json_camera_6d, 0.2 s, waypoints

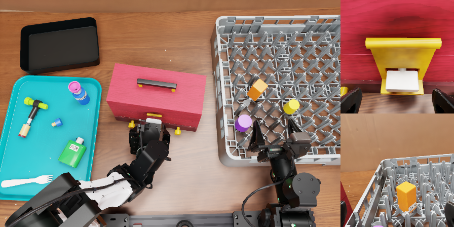R 271 29 747, -9 -93 35, 99 -4 14, 88. L -55 44 879, 9 -63 77, 99 13 -1, 65. Camera 907, 1 -33 -94
{"right": {"position": [0.271, 0.029, 0.747], "rotation": [0.114, -0.359, -0.926, 0.990, -0.040, 0.137], "gripper": 0.088}, "left": {"position": [-0.055, 0.044, 0.879], "rotation": [0.093, -0.763, -0.639, 0.991, 0.130, -0.011], "gripper": 0.065}}

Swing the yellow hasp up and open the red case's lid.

{"right": {"position": [0.271, 0.029, 0.747], "rotation": [0.114, -0.358, -0.927, 0.990, -0.040, 0.137], "gripper": 0.088}, "left": {"position": [-0.051, 0.041, 0.885], "rotation": [0.117, -0.760, -0.639, 0.986, 0.164, -0.015], "gripper": 0.066}}
